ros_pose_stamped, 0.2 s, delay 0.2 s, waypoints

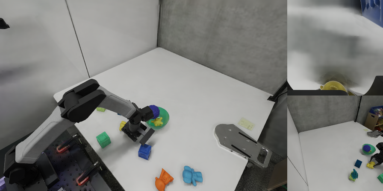R 450 -25 23, 11 21 -97, -99 -9 -13, 50. Camera 168 -418 741, 52 50 -69, 70 -71 1
pose: {position: {x: 0.4502, y: -0.0250, z: 0.0231}, orientation: {x: -0.736, y: 0.666, z: 0.029, w: 0.113}}
gripper: {position: 0.0503}

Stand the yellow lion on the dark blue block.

pose: {position: {x: 0.4491, y: -0.0246, z: 0.0241}, orientation: {x: -0.739, y: 0.664, z: 0.034, w: 0.111}}
gripper: {position: 0.0354}
